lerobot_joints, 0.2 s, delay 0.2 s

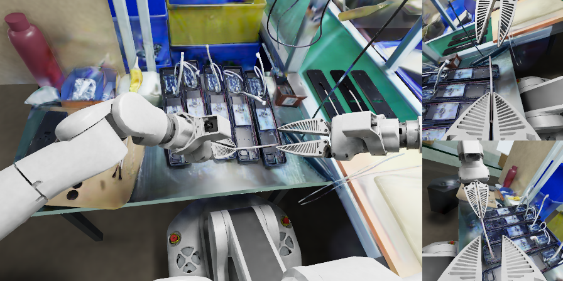R joints -109 -55 30 -155 24 -35 44, 358 -72 188, 44 71 -55, 90 -29 33, 40. L joints 76 84 3 -140 -34 23 -44, 376 58 142, 20 -68 -71, -95 6 -32, 3. Camera 35 212 706, 54 -16 -82, -17 -98 7
{"right_j1.pos": -109.3, "right_j2.pos": -54.8, "right_j3.pos": 30.0, "right_j4.pos": -155.4, "right_j5.pos": 24.3, "right_j6.pos": -35.4, "right_j7.pos": 44.3, "right_grip.pos": 33, "left_j1.pos": 75.7, "left_j2.pos": 84.0, "left_j3.pos": 2.6, "left_j4.pos": -140.4, "left_j5.pos": -33.5, "left_j6.pos": 23.3, "left_j7.pos": -44.3, "left_grip.pos": 3}

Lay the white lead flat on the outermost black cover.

{"right_j1.pos": -87.2, "right_j2.pos": -73.6, "right_j3.pos": 19.1, "right_j4.pos": -153.3, "right_j5.pos": 33.8, "right_j6.pos": -43.0, "right_j7.pos": 43.8, "right_grip.pos": 34, "left_j1.pos": 65.3, "left_j2.pos": 76.9, "left_j3.pos": 9.1, "left_j4.pos": -142.5, "left_j5.pos": -28.5, "left_j6.pos": 27.9, "left_j7.pos": -48.2, "left_grip.pos": 0}
